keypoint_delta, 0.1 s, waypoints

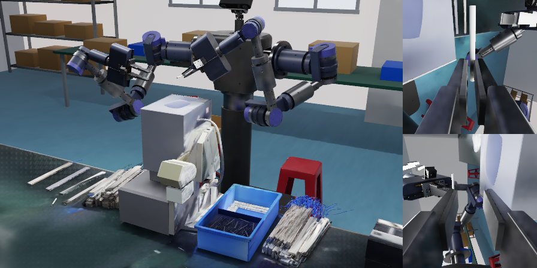R -216 372 1687, 86 22 -46, -19 98 10, 23. L -57 359 1654, -72 57 38, -51 -82 27, 5. Camera 899, 0 34 94, 100 0 0

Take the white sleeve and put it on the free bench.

R561499471500487501507479498 L496499501504507499499498501
